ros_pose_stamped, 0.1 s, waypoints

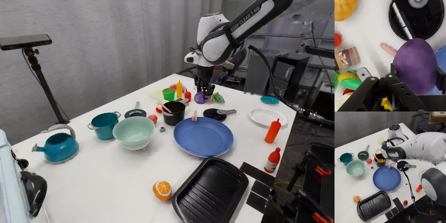R 659 -76 130, 6 -11 -99, -87 47 -11, 53. Camera 317 569 496, 56 -63 -53, -76 -65 -2
pose: {position: {x: 0.6592, y: -0.0760, z: 0.1296}, orientation: {x: 0.509, y: -0.858, z: 0.063, w: 0.001}}
gripper: {position: 0.0530}

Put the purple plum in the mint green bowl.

pose: {position: {x: 0.6890, y: 0.0087, z: 0.1379}, orientation: {x: 0.488, y: -0.871, z: 0.046, w: -0.011}}
gripper: {position: 0.0122}
